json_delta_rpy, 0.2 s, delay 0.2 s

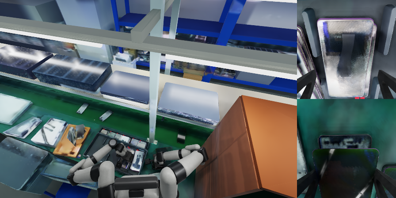R 240 -135 39, 1 3 -100, 99 11 2, 75. L 283 135 83, 1 0 -100, 40 91 0, 88. Camera -104 -43 1264, 67 -3 -74, -4 -100 0

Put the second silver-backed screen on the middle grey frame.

{"right": {"position": {"x": -0.4, "y": 1.6, "z": -1.7}, "grip": 0.70}, "left": {"position": {"x": -0.7, "y": 0.9, "z": -4.6}, "grip": 1.00}}
